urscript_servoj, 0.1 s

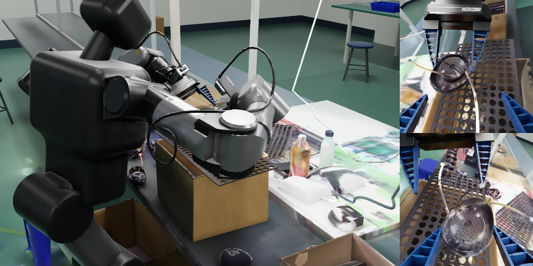R joints 10 -83 -20 -125 52 -49 18, 343 -177 339, 35 79 -49, 93 -22 30, 66. L joints -54 41 -28 -117 -89 -62 -48, 330 -94 349, 2 -89 -45, -94 13 -30, 100. Camera -689 -1035 844, 68 63 -38, 68 -73 0
servoj([0.1741, -1.4474, -0.3577, -2.1854, 0.9072, -0.8601, 0.3153]) # right
rq_move(88) # right
servoj([-0.9438, 0.7094, -0.4866, -2.0391, -1.5458, -1.0743, -0.8455]) # left
rq_move(3) # left

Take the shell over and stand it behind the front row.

servoj([0.1569, -1.4931, -0.3491, -2.2230, 0.9197, -0.8959, 0.3141]) # right
rq_move(191) # right
rq_move(1) # left
